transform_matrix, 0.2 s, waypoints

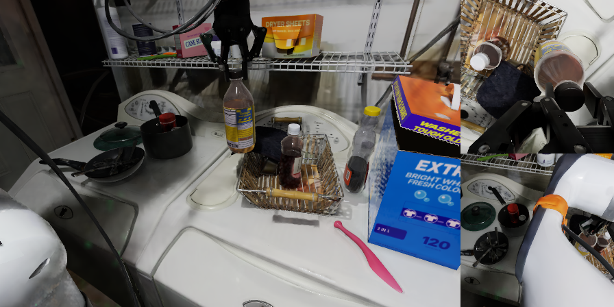R 460 -110 341, 1 -2 -100, -68 73 -2, 34. Camera -18 -371 463, 74 45 -51, 49 -87 -6
matrix: -0.729 -0.684 0.014 0.460 -0.684 0.729 -0.020 -0.110 0.003 -0.024 -1.000 0.341; gripper: 0.034

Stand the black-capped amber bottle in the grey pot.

matrix: -0.700 -0.715 -0.004 0.464 -0.714 0.699 -0.016 -0.064 0.015 -0.008 -1.000 0.345; gripper: 0.000
